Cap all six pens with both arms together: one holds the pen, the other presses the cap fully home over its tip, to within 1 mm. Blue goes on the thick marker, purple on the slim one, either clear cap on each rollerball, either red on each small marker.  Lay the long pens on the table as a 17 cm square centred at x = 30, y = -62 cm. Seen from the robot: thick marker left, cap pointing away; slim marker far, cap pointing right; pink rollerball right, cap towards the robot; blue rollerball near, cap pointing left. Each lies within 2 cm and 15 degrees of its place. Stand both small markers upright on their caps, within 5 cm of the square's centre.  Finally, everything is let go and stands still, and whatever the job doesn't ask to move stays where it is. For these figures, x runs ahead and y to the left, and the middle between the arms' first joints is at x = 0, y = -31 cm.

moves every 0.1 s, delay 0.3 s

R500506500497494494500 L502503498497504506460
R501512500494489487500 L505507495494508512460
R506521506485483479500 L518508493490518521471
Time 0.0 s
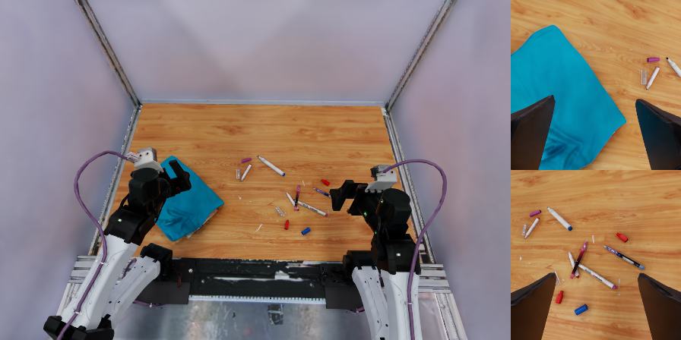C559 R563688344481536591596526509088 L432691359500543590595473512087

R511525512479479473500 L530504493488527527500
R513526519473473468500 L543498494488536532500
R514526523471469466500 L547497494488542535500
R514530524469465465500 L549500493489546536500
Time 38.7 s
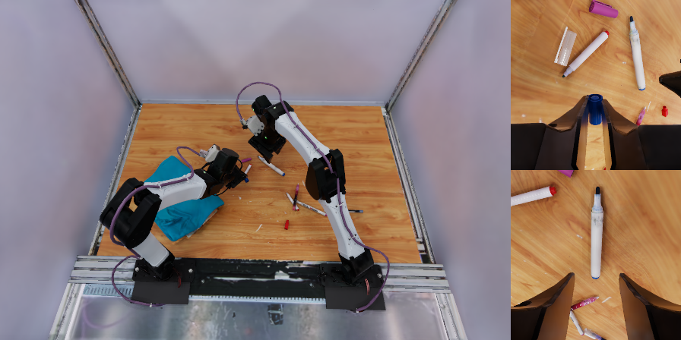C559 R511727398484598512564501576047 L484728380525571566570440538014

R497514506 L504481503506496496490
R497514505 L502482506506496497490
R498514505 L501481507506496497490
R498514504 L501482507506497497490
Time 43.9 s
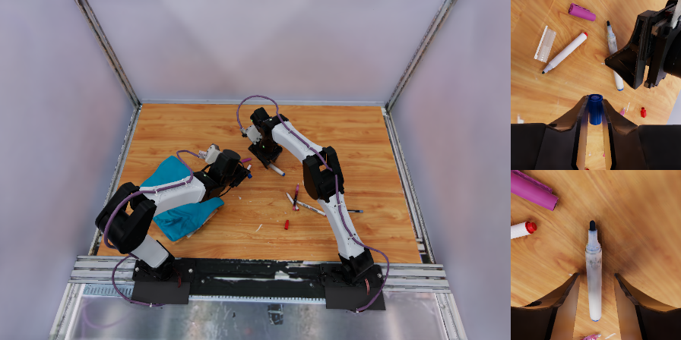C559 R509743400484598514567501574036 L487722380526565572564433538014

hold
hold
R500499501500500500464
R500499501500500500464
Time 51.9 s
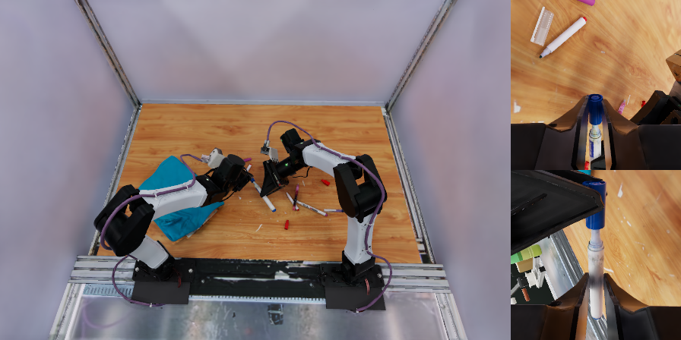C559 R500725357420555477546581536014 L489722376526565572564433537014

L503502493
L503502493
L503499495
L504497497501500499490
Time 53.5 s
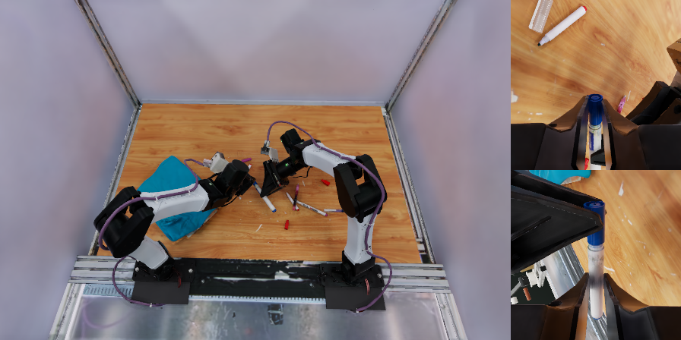C559 R500725357420555477546581536014 L491722373525564573563432538014

R497498509505501502490 L508504490497505499490
R497498509505501502490 L508504490497505499490
R497498509505501502490 L508504490497505499490
R498498508505501502490 L508504490497505499490
R498498508505500502490 L507504490497505499490
R498498507505500501490 L507504491497505499490
R498499507504500501490 L507504491497505499490
R498498507504500501490 L506504491497505499490
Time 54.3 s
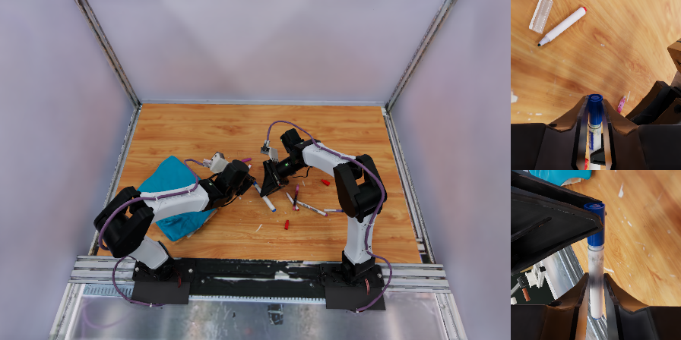C559 R500725357420555477545581536014 L491722373525564573563432538014

R498498506504500501490 L506504492497505499490
R499498505503500501490 L504503494497503500490
R499498505503500501490 L504503494497503500490
R499498505503500501490 L504503494497503500490
R498498505503500501490 L504503494497503500490
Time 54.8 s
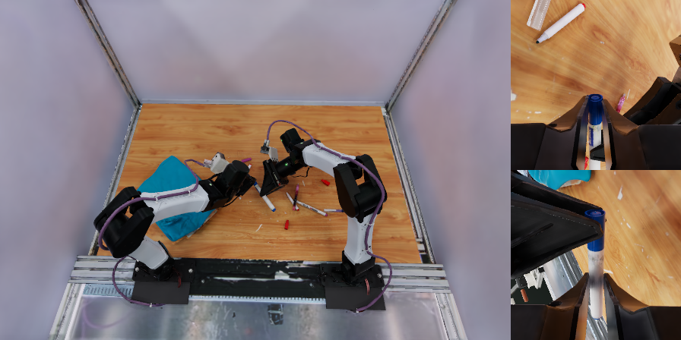C559 R500725358420555478545581537014 L492722372526564573563432537014

R499498505 L504503494497503500490
R499498505503500501490 L504503494497503500490
R499498505503500501490 L504503494497503500490
R499498505503500501490 L504503494497503500490
R499498505503500501490 L504503494497503500490
R499498505503500501490 L504503494497503500490
R500499502501500500490 L502502497498502500490
R500500499500500500490 L499501500499501501490
L500501499499501501520
L500501499499501501520
L499502498499501501518
R503500490494500498490 L490499508502497503500
R504500485492499497490 L482494514503495503500
R505502485492499496490 L477491515503495504500
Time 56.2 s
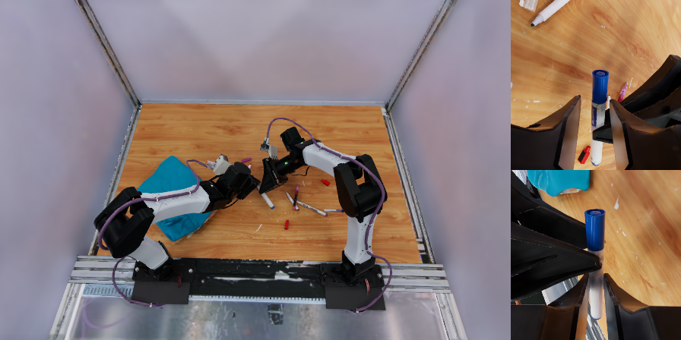C559 R500725361419555482544579542014 L495723368531566568565433536032

R516503482493502490490 L468482518503494504500
R526505480493504485490 L460475523504493503500
R549502481495511474490 L453472525506492503500
R570498481496517466490 L450471526507491503500
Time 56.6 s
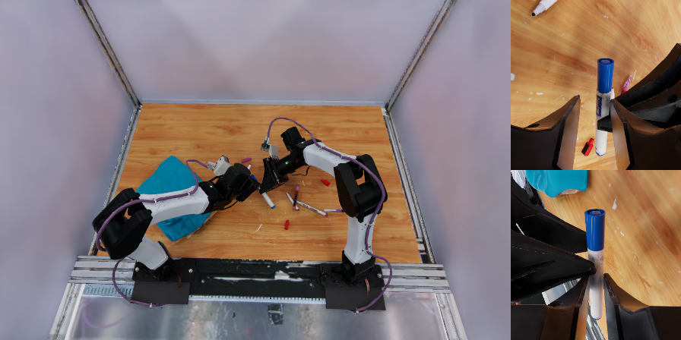C559 R500725361419555482545579541014 L495723366533568566566434535033

R588496493499525458490 L443478519508490503500
R597498503500529452490 L436484514508489503500
R599506508500531450490 L439491513507488503500
R598511510499532449490 L448492515507488504500
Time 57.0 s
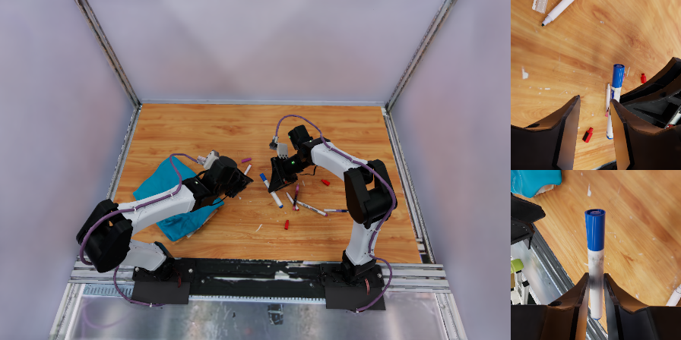C559 R511724363429570494563567538014 L487715366536567565565432534033

R586512509499529455490 L465494518506489504500
R576509508500525461490 L474498519505490505500
R556511504500518471490 L478498521505490505500
R541515500499513479490 L478497522506489505500
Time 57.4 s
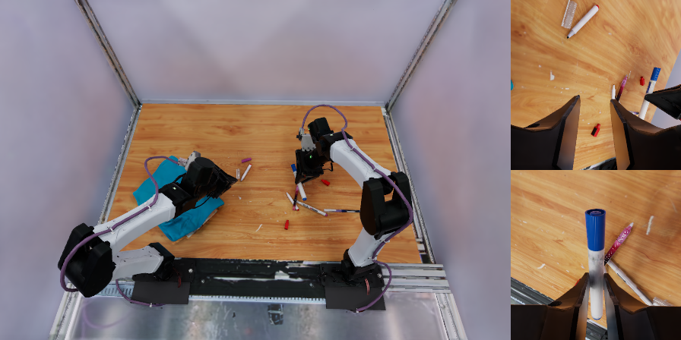C559 R533723369460590515590537521014 L475712365536564568563430534033

R526524495497508486490 L478496523506488505500
R517535490495505491490 L477496524506488504500
R513544482491503493490 L480495522506489504500
R511548478489502494490 L484495519506491504500
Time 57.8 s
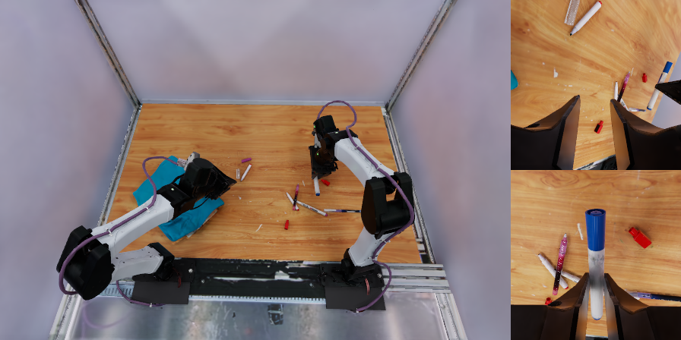C559 R550725375490596526600509502014 L474713364537565566563430533033

R510540479490501494490 L491495514505493503500
R509531481491501495490 L495496510504495502500
R509522483492501495490 L497496508503497501500
R508519482492501495490 L499498505
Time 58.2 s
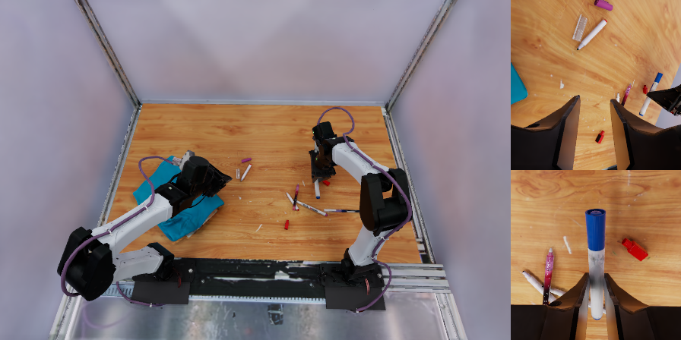C559 R552734376495596527600505499014 L470713367531564570563431536033

R509519480491501495490 L500498503
R509519477490501495490 L501498501
R509518477490501495490
R509517477490501495490
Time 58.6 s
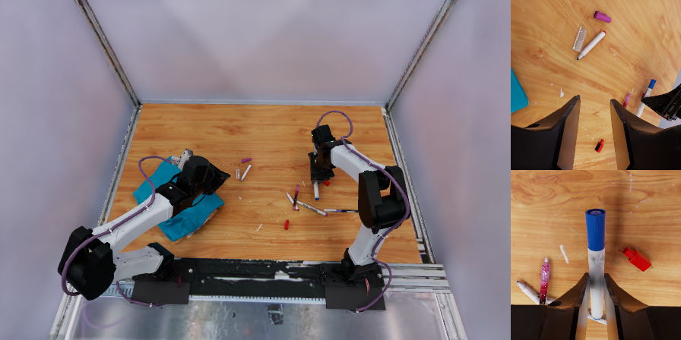C559 R552737377496596528600505499014 L469712369527563573563431536033

R509516477490500495490 L501498500
R509516477490500495490
R509516477490500495490
R508514478490500496490
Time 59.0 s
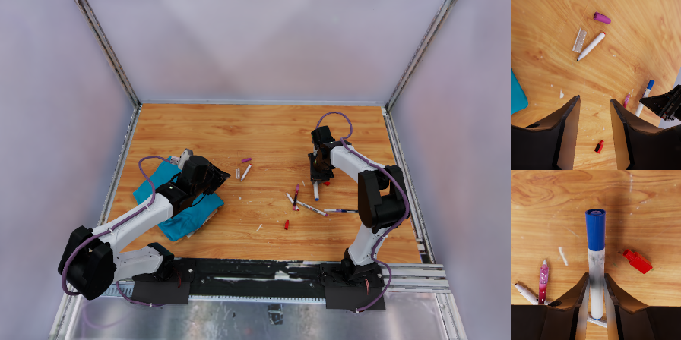C559 R552738377496596528600505499014 L469712369527563573563431536033

R506508483492500497490 L501499499
R504502489495500498490 L501499499
R502500494
R501499497
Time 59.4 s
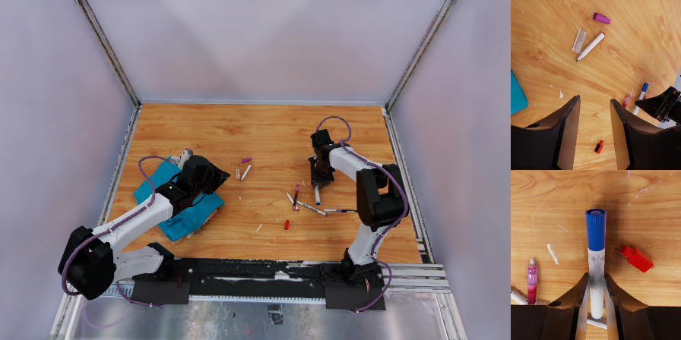C559 R554741374498597523600502498014 L469712370527562573563431536033

hold
hold
hold
hold
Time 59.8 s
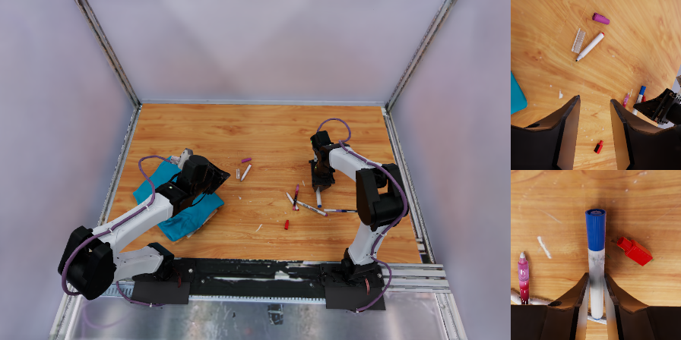C559 R555742371500598519600500498014 L469712370527562573563431535033

R499499501501500500520
R499499501501500500520
R500499501501500500518
hold
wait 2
